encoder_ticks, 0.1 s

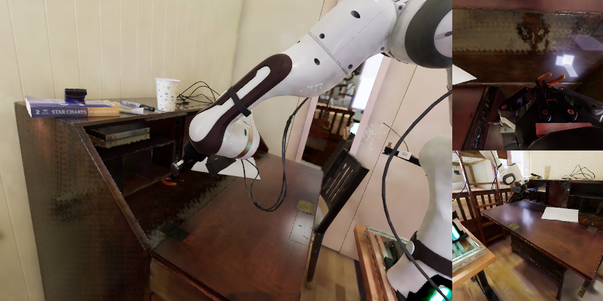R joints 30 32 -22 -115 48 176 -29, 714 43 78, 52 -2 -85, 4 100 1, 10. Camera 347 590 417, 33 -88 -33, -91 -40 15
2392,2412,1793,743,2593,4046,1716,10

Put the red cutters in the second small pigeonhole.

2348,2478,1859,813,2612,4114,1709,0
